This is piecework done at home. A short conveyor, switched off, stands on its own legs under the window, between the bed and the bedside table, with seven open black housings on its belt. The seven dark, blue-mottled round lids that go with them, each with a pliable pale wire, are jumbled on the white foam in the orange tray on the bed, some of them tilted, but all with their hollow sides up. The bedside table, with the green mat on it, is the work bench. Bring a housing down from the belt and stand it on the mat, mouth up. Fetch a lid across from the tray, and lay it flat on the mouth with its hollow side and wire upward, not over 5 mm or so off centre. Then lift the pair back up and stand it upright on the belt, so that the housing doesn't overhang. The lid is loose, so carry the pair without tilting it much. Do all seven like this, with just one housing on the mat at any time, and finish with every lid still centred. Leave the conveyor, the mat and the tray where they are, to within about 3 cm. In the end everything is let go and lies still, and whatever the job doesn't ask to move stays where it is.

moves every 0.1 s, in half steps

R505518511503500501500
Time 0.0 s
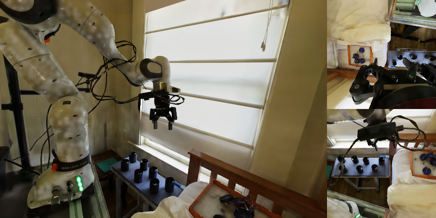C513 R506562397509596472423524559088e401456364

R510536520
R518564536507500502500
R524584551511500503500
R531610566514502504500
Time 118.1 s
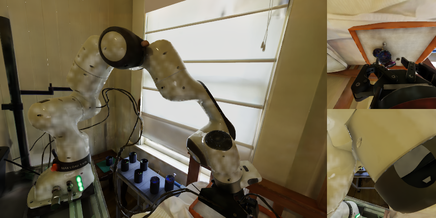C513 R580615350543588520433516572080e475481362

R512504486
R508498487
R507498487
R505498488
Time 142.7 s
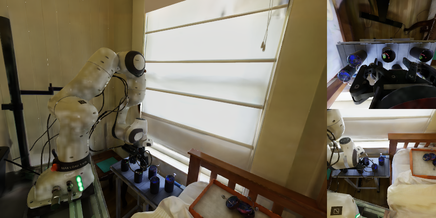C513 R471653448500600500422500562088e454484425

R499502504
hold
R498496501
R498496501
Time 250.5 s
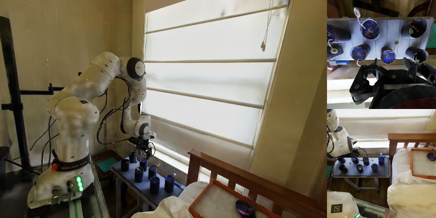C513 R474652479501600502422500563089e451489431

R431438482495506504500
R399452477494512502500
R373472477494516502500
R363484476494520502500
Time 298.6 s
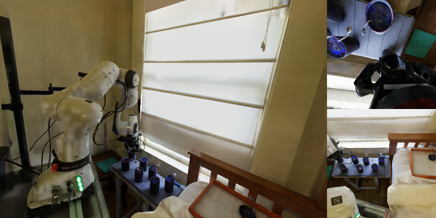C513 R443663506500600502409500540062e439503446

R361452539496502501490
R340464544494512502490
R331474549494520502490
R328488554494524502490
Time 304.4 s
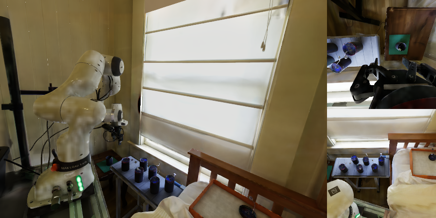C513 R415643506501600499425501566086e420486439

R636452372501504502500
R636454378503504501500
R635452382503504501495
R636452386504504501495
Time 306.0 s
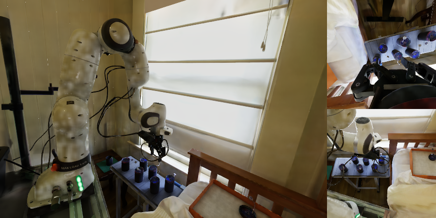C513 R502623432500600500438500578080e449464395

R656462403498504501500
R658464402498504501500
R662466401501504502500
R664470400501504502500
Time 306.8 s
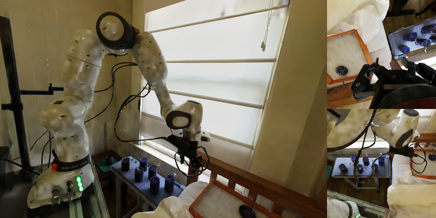C513 R544611397503600501445500583080e458467383

R675494397503504501500
R676494394503506501500
R675496397
R675498397503504503500
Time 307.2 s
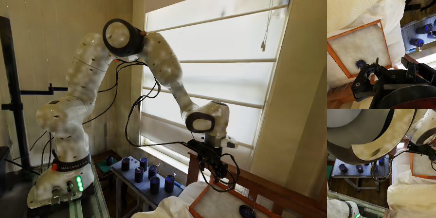C513 R566608380504600502448500586080e468474378

R667506404
R660512408503500501500
R644526419
R631536430
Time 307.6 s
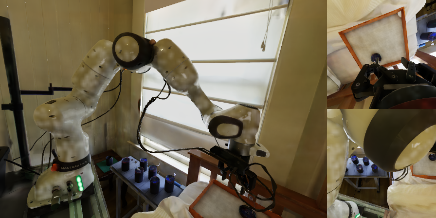C513 R585607366504600502450500586080e478484374

R609548445
R593558456
R571558472
R553554483
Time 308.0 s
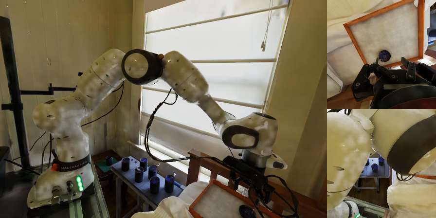C513 R594614360504600502449500586080e486494371

R539538490
R529522493
R525510494
R521504493
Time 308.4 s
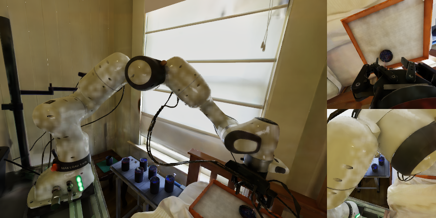C513 R596617360504600502449500586080e488498371

R519504494
R517506493
R517506495
R518502497
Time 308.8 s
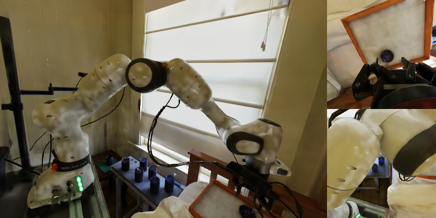C513 R597618359502600503449499586080e489500370

R515498500
R509494501
R505494503
R501496502
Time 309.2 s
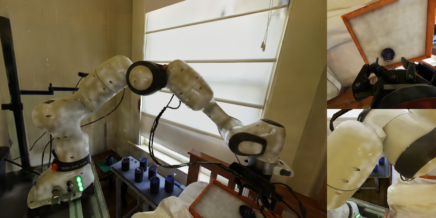C513 R599618359503600504449499586080e489502370

hold
R496500499
R496500499
R496500499
R496500499
R496500499
R496500499
R496500499
R496500499
R496500499
R496500499
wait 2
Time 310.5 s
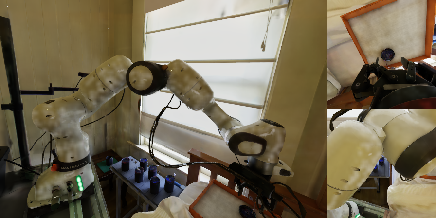C513 R599618359503600504449498586080e490502370

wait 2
R500520500497500503500
R500542500494500506500
R500558500492500507500
R504568501491500505500
R512560498492502502500
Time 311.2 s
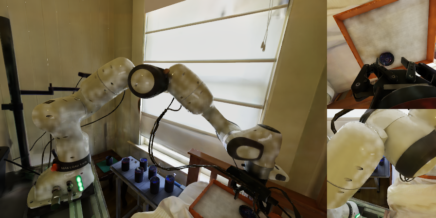C513 R596625360499600502447497585080e491504370

R520548496494502500500
R527534494495504497500
R529524493494504495500
R527516494494504495500
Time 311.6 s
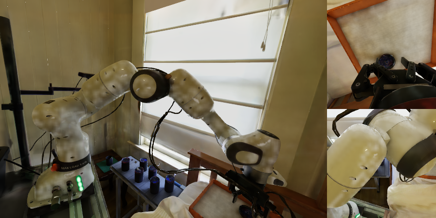C513 R595629360498600502447497585080e492507370

R527512494494504495500
R525510494494504495500
R525510492494504495500
R523510493494502495500
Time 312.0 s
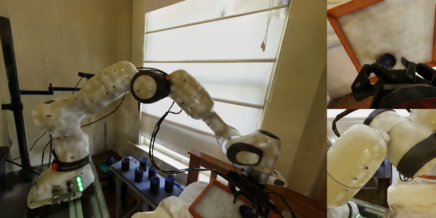C513 R596629360498600501448498585080e492508370

R522510495
R514510498497502497460
R510506499499502498460
R504502499500500500460
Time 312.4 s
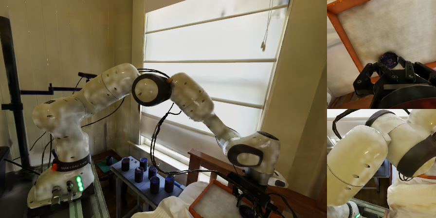C513 R599631360500600500449500586064e493511371

R501498497500500500460
R497496499500500500460
R496496499501500502460
R496498499501500502460
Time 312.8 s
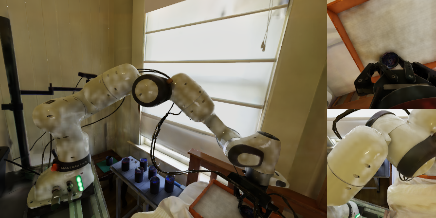C513 R599631359500600500449500586061e493511371

R496498501
R496498501
R496498501
R496498501
R496498501
R496498501
R496498501
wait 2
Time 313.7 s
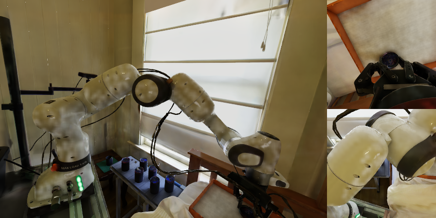C513 R599631360499600500449500586061e493511371

hold
R497480499
R497464499
R495432497
R491406497
R464388511
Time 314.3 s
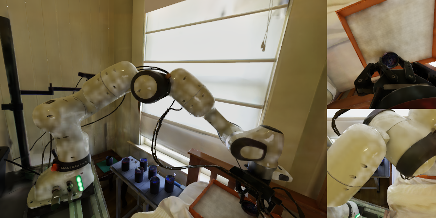C513 R600622359500600500448500586061e491506371

R438380528500498500490
R390414564501492502490
R352452595501486502490
R327488615501480502490
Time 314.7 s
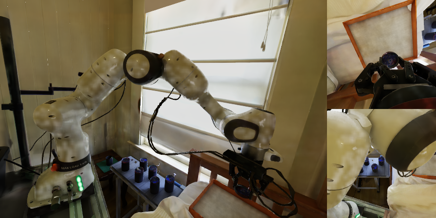C513 R590610367499600500445499583061e484492374

R316508623499478498490
R314514621501478497490
R314512617501478496490
R317508612501478496490
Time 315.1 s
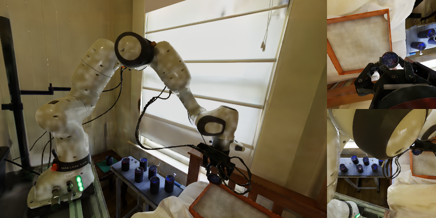C513 R568614387497600499435498576061e474479380

R323506610500478494490
R325506609502478493490
R329506608502478493490
R330508608502478493490
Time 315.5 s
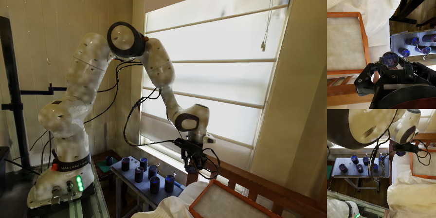C513 R544617404497600499427498568061e464471385

R334508606502480493490
R336510606502480493490
R338510605502478493490
R340512605503478495490
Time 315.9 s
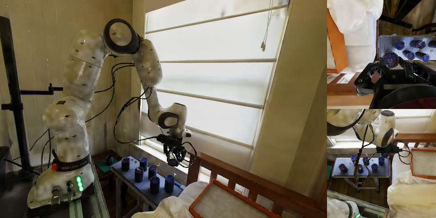C513 R521620422497600498419499559061e456467390

R342514604503478495490
R344516605505480494490
R346516605505480494490
R348518604505480494490
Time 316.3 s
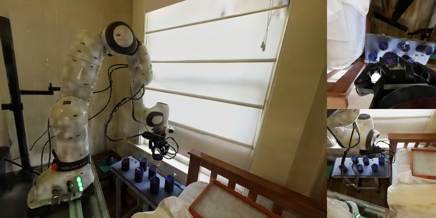C513 R499624439498600498413499550061e451466396

R348520604505478494490
R349522606505478496490
R349526608505480496490
R352532609506480498490
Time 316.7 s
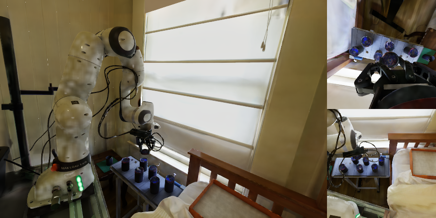C513 R476627456500600498408501539061e446467405

R352536609506482498490
R356538610504488501490
R362538615504494501490
R365540618
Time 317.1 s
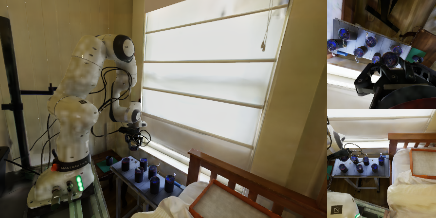C513 R454631473500600498405500533061e440470416

R364542620
R361544619
R361544617
R363546616
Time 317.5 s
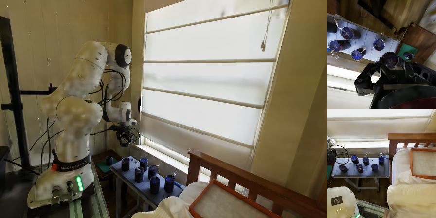C513 R432636490500600500405500532061e432476428

R363546616
R361546617
R359548618
R360564615
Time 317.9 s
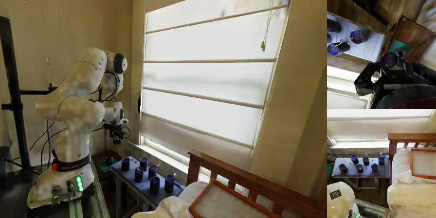C513 R412640507501600500405501531061e423485438

R361578613
R376610600
R392634589
R421652569
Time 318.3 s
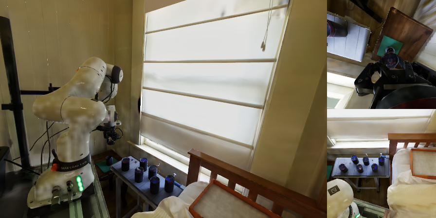C513 R393653521500600500405500531061e415500448

R445658553
R470646537
R482628529
R487602525
